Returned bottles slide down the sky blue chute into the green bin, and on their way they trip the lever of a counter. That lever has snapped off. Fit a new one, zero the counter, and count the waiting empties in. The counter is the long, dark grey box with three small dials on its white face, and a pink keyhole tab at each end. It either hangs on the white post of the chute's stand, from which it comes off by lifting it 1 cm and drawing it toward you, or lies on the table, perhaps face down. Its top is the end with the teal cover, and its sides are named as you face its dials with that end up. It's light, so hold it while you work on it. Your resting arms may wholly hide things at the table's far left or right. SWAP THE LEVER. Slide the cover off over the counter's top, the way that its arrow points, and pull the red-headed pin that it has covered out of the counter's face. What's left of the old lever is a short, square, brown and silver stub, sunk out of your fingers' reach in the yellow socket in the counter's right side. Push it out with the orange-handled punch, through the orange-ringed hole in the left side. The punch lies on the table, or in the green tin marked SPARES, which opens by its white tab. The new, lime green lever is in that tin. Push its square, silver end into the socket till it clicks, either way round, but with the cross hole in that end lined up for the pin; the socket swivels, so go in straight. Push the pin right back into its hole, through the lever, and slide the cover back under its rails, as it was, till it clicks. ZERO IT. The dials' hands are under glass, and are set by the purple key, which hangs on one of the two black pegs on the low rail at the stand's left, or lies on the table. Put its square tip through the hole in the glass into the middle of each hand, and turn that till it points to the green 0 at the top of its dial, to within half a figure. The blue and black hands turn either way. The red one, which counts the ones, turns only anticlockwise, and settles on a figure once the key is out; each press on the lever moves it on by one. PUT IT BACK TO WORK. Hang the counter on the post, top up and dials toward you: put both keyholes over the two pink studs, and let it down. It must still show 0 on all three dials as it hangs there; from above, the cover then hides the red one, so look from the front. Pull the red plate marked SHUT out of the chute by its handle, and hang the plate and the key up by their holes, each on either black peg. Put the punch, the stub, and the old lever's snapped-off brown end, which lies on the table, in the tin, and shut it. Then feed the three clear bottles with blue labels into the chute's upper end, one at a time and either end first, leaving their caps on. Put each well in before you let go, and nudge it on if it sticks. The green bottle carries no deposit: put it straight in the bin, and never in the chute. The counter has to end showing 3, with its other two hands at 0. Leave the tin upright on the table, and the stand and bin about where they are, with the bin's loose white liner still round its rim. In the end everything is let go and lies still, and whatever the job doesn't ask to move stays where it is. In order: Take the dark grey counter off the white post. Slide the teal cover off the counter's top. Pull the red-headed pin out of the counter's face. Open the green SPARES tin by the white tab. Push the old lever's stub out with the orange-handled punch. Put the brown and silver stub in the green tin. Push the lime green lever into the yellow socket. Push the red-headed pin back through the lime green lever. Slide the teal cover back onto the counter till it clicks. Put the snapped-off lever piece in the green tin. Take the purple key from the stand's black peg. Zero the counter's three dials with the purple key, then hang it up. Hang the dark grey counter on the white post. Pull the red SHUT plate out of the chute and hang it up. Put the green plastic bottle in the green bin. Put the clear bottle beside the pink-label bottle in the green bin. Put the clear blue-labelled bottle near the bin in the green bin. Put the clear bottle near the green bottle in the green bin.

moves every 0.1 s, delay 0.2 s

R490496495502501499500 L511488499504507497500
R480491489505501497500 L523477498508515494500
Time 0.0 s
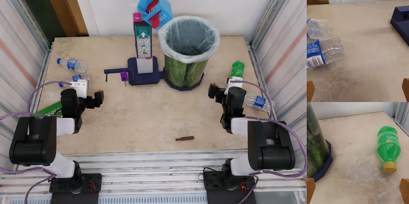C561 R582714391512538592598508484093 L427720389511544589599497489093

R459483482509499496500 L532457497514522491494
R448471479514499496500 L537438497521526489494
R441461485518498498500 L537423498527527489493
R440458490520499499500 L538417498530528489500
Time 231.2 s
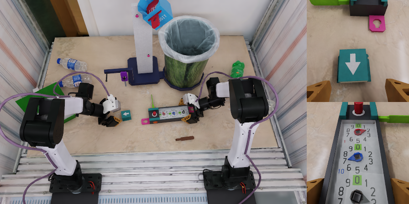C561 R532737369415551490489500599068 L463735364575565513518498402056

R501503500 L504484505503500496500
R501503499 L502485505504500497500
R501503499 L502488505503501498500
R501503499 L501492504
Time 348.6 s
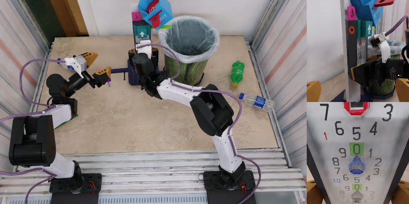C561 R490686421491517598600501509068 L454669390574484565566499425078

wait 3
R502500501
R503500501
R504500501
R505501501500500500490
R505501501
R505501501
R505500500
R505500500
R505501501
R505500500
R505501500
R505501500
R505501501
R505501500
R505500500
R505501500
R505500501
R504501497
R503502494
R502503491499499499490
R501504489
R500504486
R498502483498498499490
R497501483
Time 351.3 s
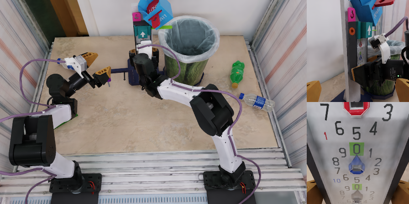C561 R491687421491517598600501509068 L454669390574484565566499425078

R496499483
R496498483
R496498483
R496498483
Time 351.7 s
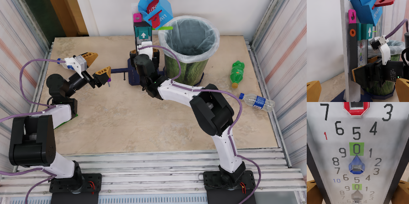C561 R491688421491517598600501509068 L454669390574484565566499425078

R497497485
R498494490
R499485495
R499483498
R497483496
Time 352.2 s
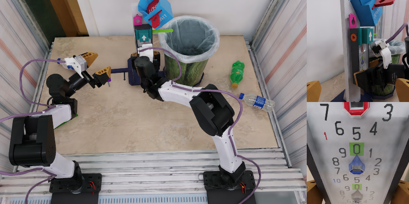C561 R492691420492520598600499509068 L454669390574484565566499425078

R497483496
R497483496
R497483496
R497483496
R497483496
R497483496
R496484497502499502490
R496487499503500502490
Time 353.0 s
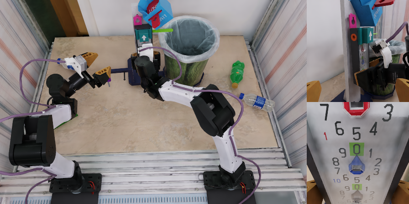C561 R492690420491521597600499509068 L454669390574484565566499425078

R497491500502500502490
R498495501
R499496501
R499497501
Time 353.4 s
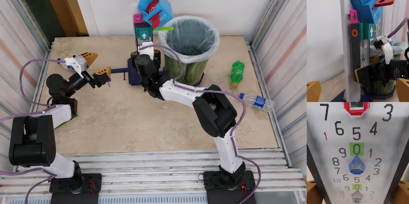C561 R493687419491520597600499510068 L454669390574484565566499425078

R499498501
hold
hold
hold
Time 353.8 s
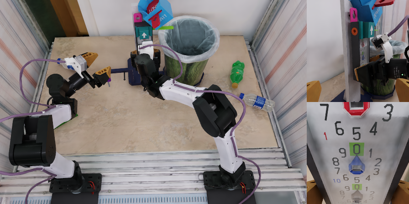C561 R492686420490520598600500510068 L454669390574484565566499425078

hold
R499500501
R498499502
R498499502
hold
R500502502
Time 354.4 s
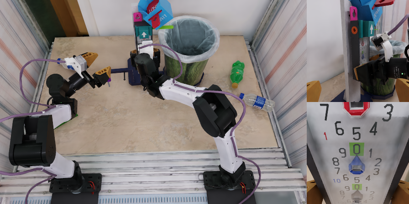C561 R492686420490519598600500510068 L454669390574484565566499425078

R501502502
R501502502
R500502502
R500502501
R500502501
R501503501
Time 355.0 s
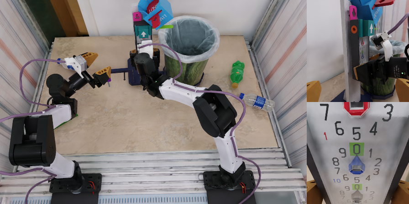C561 R492685420490519598599500510068 L454669390574484565566499425078

R500503501
R500503501
R500503501
R500502501
R501503502
R501503504
R501503503
R500503502
R500503501
R500503501
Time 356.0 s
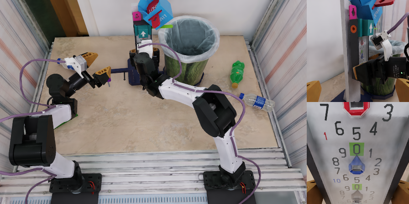C561 R491685420490519598599501510068 L454669390574484565566499425078

R500503501
R500503501
R500503501
R500503501
R501503501
R501504501
R501504500
R501504500
R501504500
R502504501
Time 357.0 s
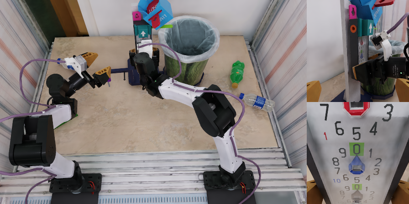C561 R491685420490518598599501510068 L454669390574484565566499425078

R503504502
R503504502
R503504502
R502504501
R502503501
R502503501
R501503501
R501503500
R501502500
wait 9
R500502501500501499490
R500502502
R500501503
R500501504
R499501505
R498500506
R497499504
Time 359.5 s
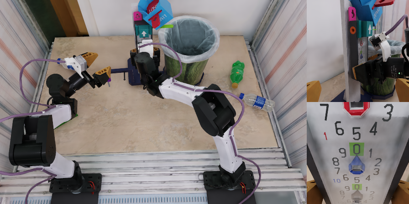C561 R492686421491519598600500509068 L454669390574484565566499425078

R497498504
R497499503
R497499503
R497499503
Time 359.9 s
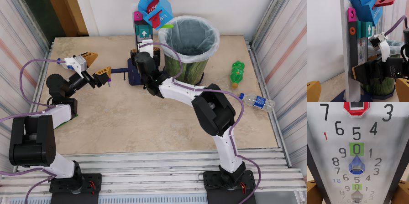C561 R492686422491519598600500509068 L454669390574484565566499425078

R498499503
R498498501
R498498499
R498498499
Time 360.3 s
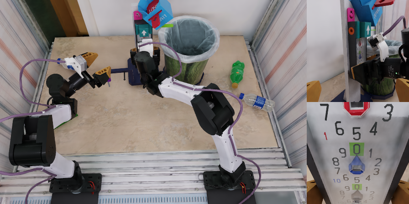C561 R492686423491519598600500509068 L454669390574484565566499425078

R499499498
R499500498
hold
hold
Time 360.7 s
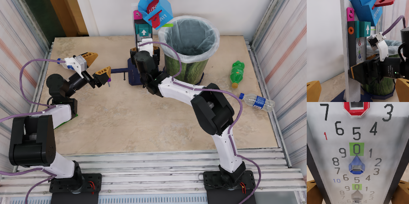C561 R492686423491519598600500509068 L454669390574484565566499425078

R499500500
R499500501
R500499503
R499500504
R499501504
R498501504500499500490
R499502503
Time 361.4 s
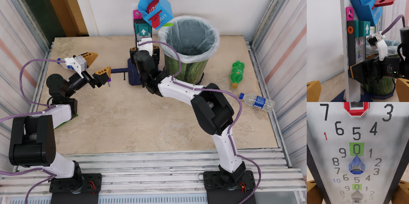C561 R491686424491519598600500509068 L454669390574484565566499425078

R499502503
R499502503
R499502503
R499502503
R499502503
R499502503
R499502503
R499502503
R499502503
R499502503
R499502503
R499502503
R499505502500499500514
R499508502
R499508503
